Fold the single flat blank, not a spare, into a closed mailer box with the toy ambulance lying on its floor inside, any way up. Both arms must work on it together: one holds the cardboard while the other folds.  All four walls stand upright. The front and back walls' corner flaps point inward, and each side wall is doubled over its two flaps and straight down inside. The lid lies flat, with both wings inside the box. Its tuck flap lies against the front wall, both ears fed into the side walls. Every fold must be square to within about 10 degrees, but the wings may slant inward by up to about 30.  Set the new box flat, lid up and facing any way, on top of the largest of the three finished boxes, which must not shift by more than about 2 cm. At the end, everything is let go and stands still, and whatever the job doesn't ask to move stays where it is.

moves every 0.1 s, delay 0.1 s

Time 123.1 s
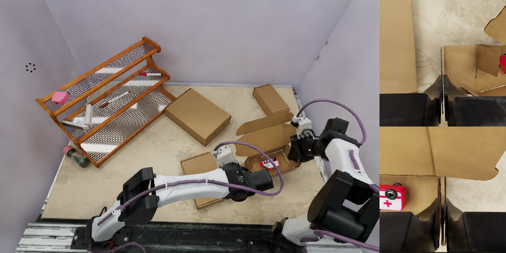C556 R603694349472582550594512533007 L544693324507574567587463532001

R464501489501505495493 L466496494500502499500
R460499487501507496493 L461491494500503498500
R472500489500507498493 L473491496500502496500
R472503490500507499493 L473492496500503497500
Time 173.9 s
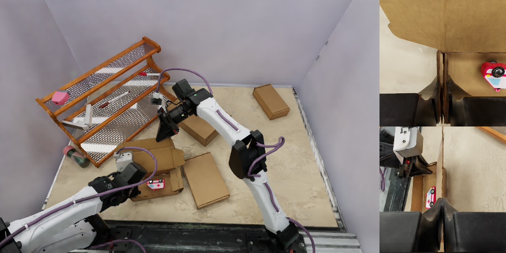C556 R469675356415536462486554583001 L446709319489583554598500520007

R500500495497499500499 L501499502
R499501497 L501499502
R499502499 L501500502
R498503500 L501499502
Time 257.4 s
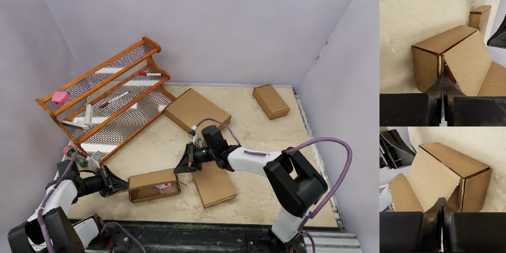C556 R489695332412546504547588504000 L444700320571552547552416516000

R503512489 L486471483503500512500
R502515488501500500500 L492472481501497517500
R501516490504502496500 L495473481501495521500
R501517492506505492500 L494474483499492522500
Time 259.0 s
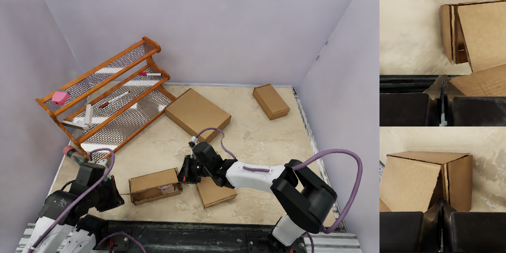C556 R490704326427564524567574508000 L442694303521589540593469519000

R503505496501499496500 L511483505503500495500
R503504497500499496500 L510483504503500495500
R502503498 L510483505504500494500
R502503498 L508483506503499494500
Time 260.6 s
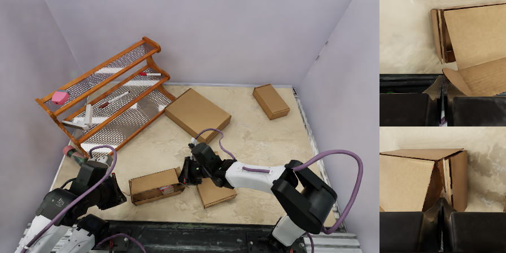C556 R491705324430568523571570509000 L445690304524587543592466519000

R498498501
R498499501
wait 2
R502498500 L496502495499503500500
R505496500499499500500 L492503489498505501500
R510490502 L485504483499506500500
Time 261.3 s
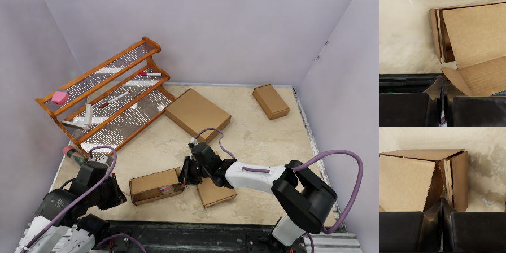C556 R491705325430567523570570509000 L445689303525587543592465518000

R516483504 L479505479499506500500
R518479505 L483505483500507498500
R517477505 L491506486500510495500
R512485501 L501506489499513495500
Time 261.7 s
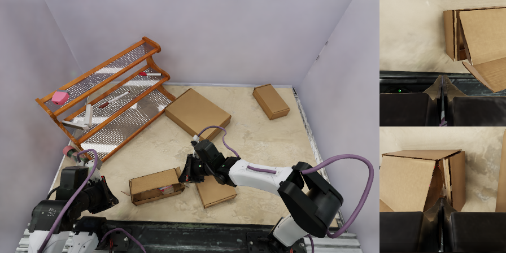C556 R493703326430568524571570508000 L438689302523585547591464521000

R509494497499497500500 L507505491499513495500
R507500495498497500500 L508505492498511497500
R506500496 L508506492497508497500
R506499497 L505506493496505498500
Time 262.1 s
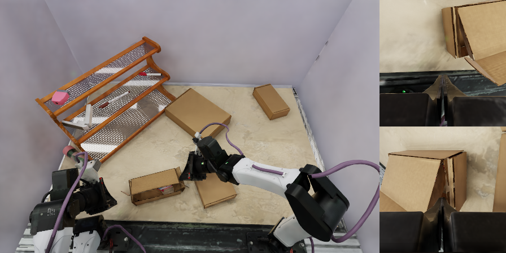C556 R495699327430567524570570510000 L437689301528584547591462514000

R506500497 L505506494496504498500
R505500497 L504505495496503498500
R503500497 L502503496497501499500
R502501497 L501501498
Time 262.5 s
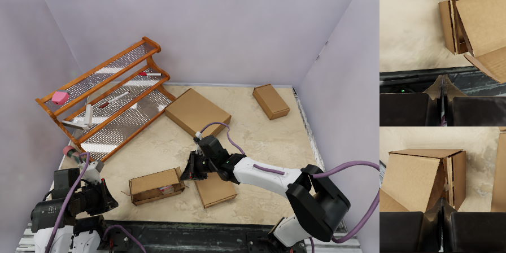C556 R496698327429567523570571510000 L439690299531585543591461511000

R502503497
R502504498
R502503499
R502503499
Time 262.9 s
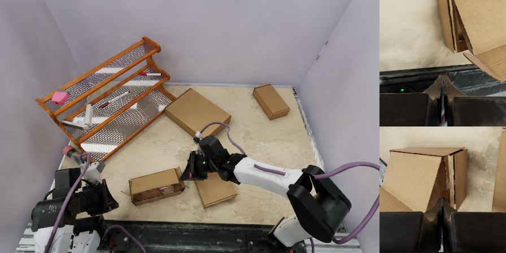C556 R496698326429566522569571510000 L439690299532585542591461510000

R501502499
hold
hold
hold
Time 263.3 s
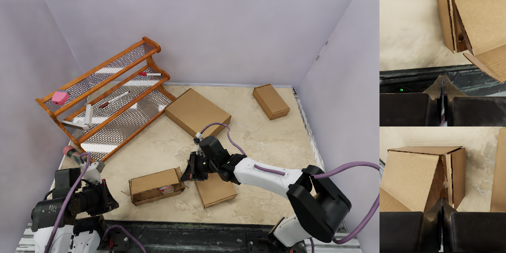C556 R496699326429567522570571510000 L439690299532585542591460511000

L498500501
L498501501
hold
hold
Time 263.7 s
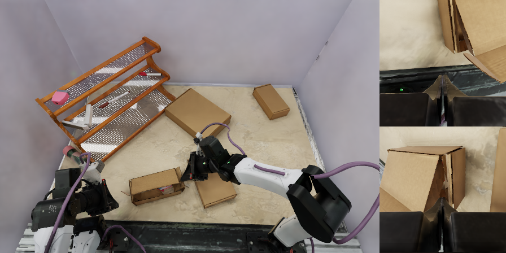C556 R496699326429567522570571510000 L439690299532585542591461512000

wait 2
R506499501500500499500 L498499508501498499500
R512497502499499499500 L496498516501496498500
R524492508 L493498529501494495500
R533487514500498499500 L491497540500492491500
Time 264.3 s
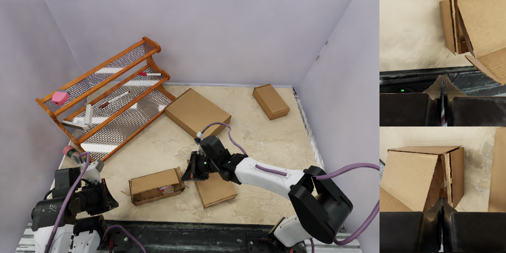C556 R497698326429567522570571510000 L438690299531585543591461512000

R527489510 L494497535501494491500
R523490503506496498500 L494496537505499486500
R518490498511495498500 L494494538510502482500
R516491489518495497500 L495495535512503477500
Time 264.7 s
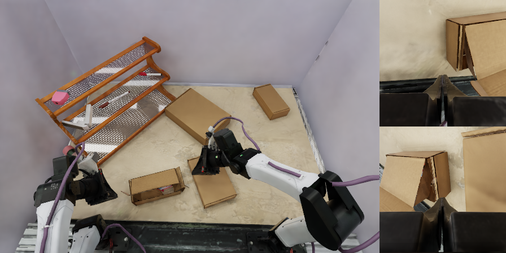C556 R507695331431568525571570510000 L435692309534585540586455525000

R517495483523496495500 L498497531513505474500
R516501479526496494500 L505497521516507474500
R513501480528496493500 L509496514518506474500
R511499484529497494500 L511495510519505474500
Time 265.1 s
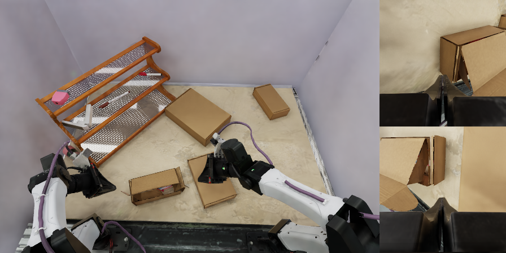C556 R512692324431565531572565523000 L432694315549576542574438527000

R512497488530499494500 L511495509519504473500
R505496491531500495500 L513497509518502473500
R499495494532501496500 L515498508518499473500
R486495498532501496500 L521497506517497478500
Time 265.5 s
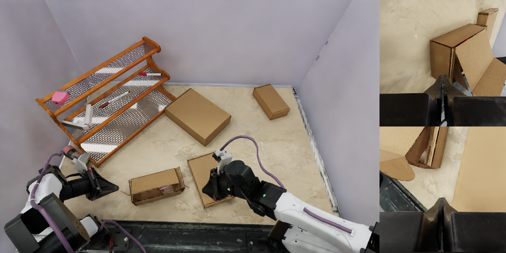C556 R516692314432560542573552544000 L434697316566559547556420521000

R478496501532502497500 L525497505515496481500
R472495502532503498500 L525495505512497488500
R471495502532503498500 L521493506509497492500
R470494501531503499500 L513489507508499495500
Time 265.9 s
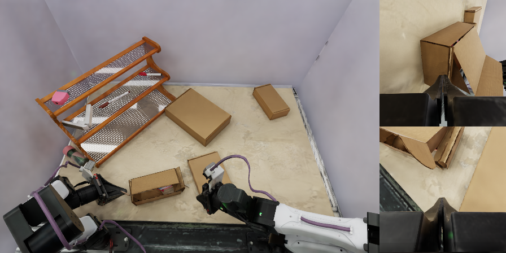C556 R510693308431551552571534562000 L440702314574543552541410516000

R470492500531503500500 L507488507506498495500
R468492502527502501500 L504488505504499493500
R467494504523502501500 L505489503503499493500
R466492513516503502500 L505489502503500493500
